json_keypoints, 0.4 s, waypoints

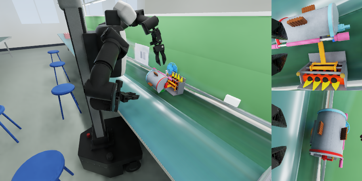R 155 -126 99, 86 41 -29, 45 -89 7, 40. L 426 20 285, 20 -26 -95, 98 2 20, 28. Camera -78 -940 647, 23 83 -51, 96 -27 0
{"right": {"points": [51.6, -175.6, 133.4, 141.7, -99.2, 96.5, 168.7, -153.0, 100.6]}, "left": {"points": [402.5, 50.6, 398.0, 449.9, 20.3, 289.3, 402.9, 19.3, 279.7]}}

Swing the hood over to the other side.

{"right": {"points": [51.6, -175.6, 133.5, 141.6, -99.1, 96.5, 168.9, -153.3, 100.6]}, "left": {"points": [453.1, 75.4, 409.8, 492.3, 32.7, 302.0, 444.4, 33.5, 295.1]}}
